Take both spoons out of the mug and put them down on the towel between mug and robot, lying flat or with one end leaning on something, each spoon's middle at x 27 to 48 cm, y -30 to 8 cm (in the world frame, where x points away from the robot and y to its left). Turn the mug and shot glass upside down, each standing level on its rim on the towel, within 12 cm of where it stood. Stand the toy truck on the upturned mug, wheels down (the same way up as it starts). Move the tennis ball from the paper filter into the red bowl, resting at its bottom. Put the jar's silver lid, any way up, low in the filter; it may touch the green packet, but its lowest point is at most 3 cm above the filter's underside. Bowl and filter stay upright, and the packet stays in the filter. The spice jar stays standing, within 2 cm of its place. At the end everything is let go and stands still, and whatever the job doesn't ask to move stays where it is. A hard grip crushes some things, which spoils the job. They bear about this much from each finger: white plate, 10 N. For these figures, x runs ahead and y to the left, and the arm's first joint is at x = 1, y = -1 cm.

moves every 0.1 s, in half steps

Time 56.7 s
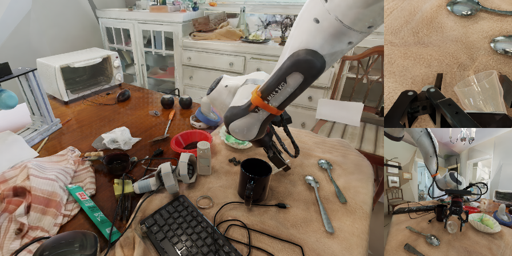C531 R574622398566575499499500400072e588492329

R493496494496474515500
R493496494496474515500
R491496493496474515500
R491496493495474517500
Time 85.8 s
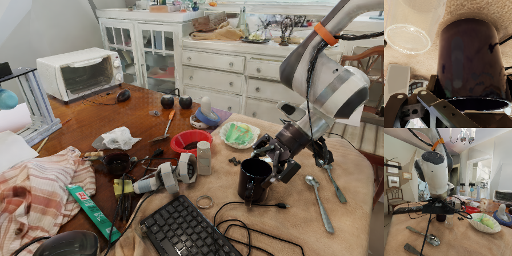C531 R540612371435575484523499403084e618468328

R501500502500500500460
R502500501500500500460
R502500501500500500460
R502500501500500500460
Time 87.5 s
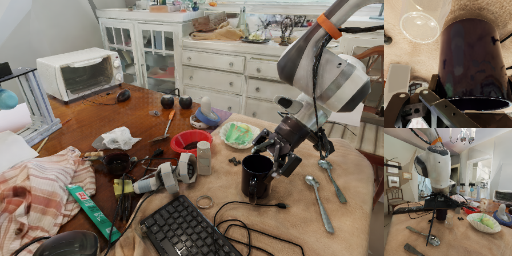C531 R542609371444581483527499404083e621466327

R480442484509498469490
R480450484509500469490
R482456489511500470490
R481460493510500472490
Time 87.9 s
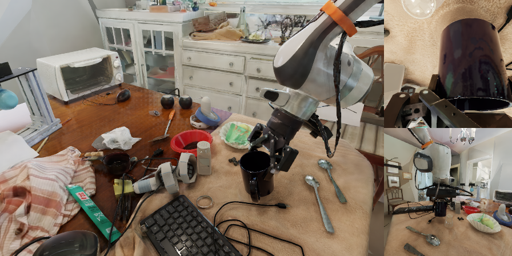C531 R541605369460590484531497405083e624465324

R479462494510500474490
R478464496512502472490
R476466495512502472490
R476468491511500468490
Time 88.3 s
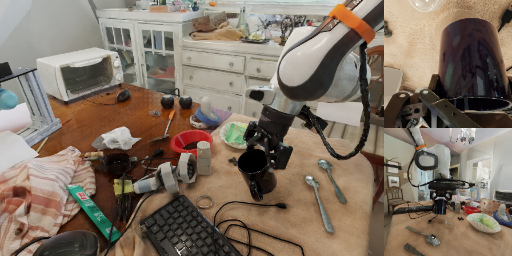C531 R540604368477597489534498406083e624465323

R474472489510498465490
R474476490511498460490
R473484494515496454490
R469492498516496450490
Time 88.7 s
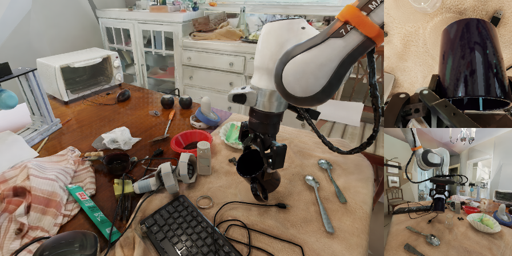C531 R540602365498600492537494407083e621466321

R467498499519496449490
R464504502519496447490
R465506505521494448490
R465510505522494446490
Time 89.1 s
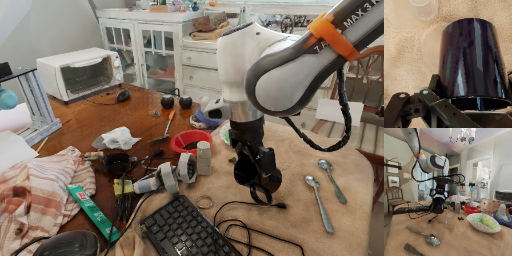C531 R539603363520598497540489409083e612470319

R465512505523492446490
R463514504523492446490
R462518502525492447490
R462520502525492447490
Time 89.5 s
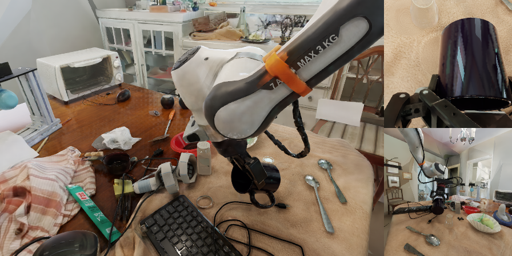C531 R537606362545589506542485410083e597480314

R463524500525492447490
R465524500522492450490
R466524501521492454490
R470528504519496468490
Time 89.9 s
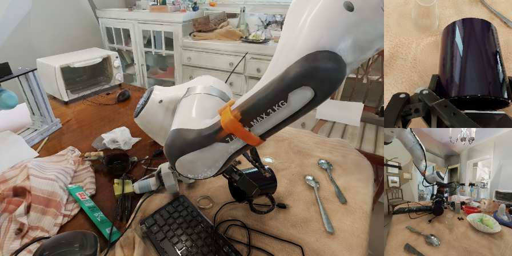C531 R535611361567573515542480412083e583496310

R471532506516498482490e456578510
R477528508513500491490e471552515
R482522505510502494490
R486514504507504498490
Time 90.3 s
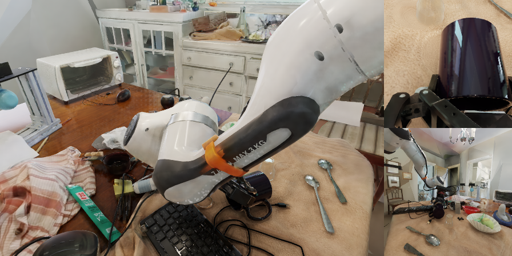C531 R534617361571568519543480412083e578505310

R487512503506504500490
R487512503506502500490
R487510503508502502490
R487510503508502502490
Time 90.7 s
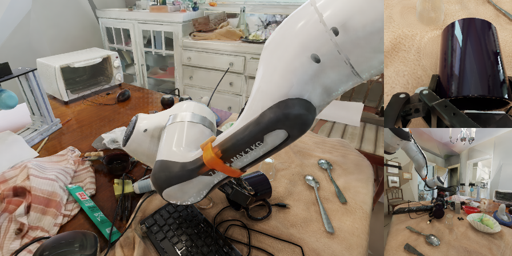C531 R534617361571568519543479412083e578506310

R487510503508502502490
R487510503508502502514
R487510503508502502506
R487510503508504502506
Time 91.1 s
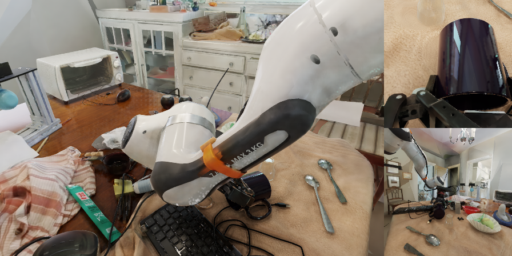C531 R533617361571567520543480412087e577506311

R489510501
R494504500
hold
R500496500
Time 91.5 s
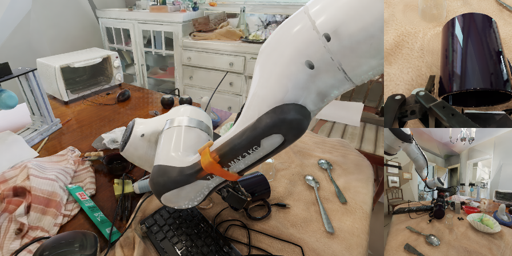C531 R532619362571567520541483411089e577507312

R501494498
R502496499
R502496499
R502496499
R485476494498500501500
R468458489496500505500
R474456490489502518500
R490460493483506531500
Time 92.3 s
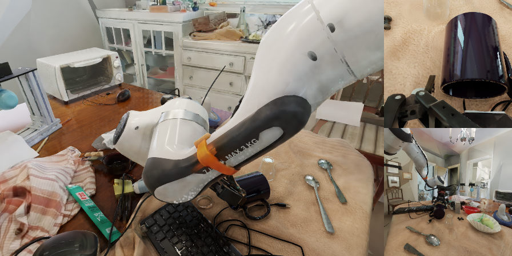C531 R528616362569569521542485411089e577507312

R510468494476508541500
R529476494470510548500
R544480492467510551500
R552482486464510552500
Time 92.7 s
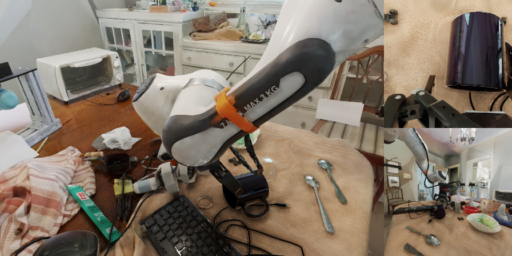C531 R526613365552585511542486410089e585493316

R553484482464510552500
R552484477466508555500
R550486477468508555500
R548486476468508555500
